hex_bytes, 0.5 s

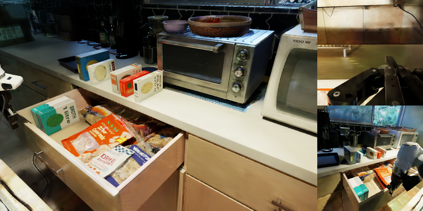R -584 461 685, 0 100 5, -78 -3 63, 1. Camera 673, -1 49 87, 100 3 0

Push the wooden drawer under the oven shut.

7EF7EC8EE8008077FEFD3
